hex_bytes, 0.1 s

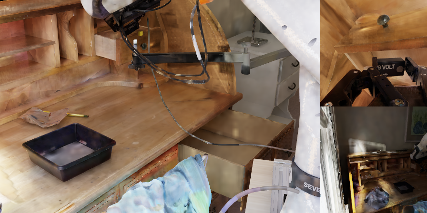R -97 289 1275, 11 78 61, -84 40 -36, 48. Camera 715, 0 40 91, 100 0 0

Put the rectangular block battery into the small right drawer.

7FE7F0879800800800E8A
